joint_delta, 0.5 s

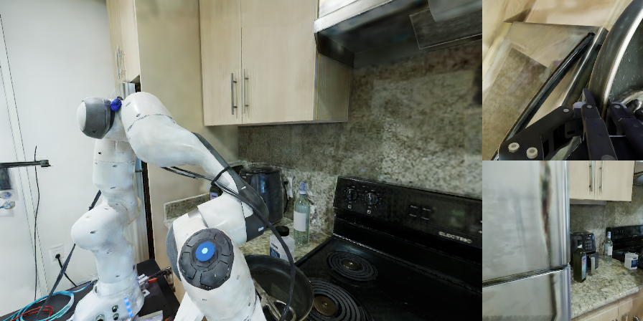R joints -36 9 -43 -129 38 117 -47, 199 -446 102, 41 27 -87, 73 47 50, 9. Camera -48 -737 549, 62 77 -15, 78 -62 -1

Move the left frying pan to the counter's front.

R506461489506480469533491
